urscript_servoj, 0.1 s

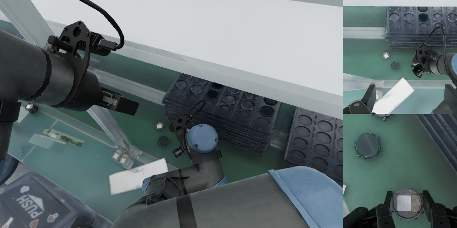R joints -49 -118 -126 -3 98 -19, 490 78 35, 20 35 -92, 87 -49 1, 42. L joints -77 -55 -113 -76 85 11, 373 147 456, 45 1 -89, 2 -100 0, 88. Camera 207 -141 833, 41 36 -84, 47 -87 -15
servoj([-0.8511, -2.0661, -2.1976, -0.0547, 1.7053, -0.3300]) # right
rq_move(132) # right
servoj([-1.3398, -0.9678, -1.9653, -1.3250, 1.4764, 0.1839]) # left
rq_move(0) # left

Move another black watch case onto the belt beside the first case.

servoj([-0.8596, -2.1005, -2.1973, -0.0351, 1.7031, -0.3216]) # right
rq_move(248) # right
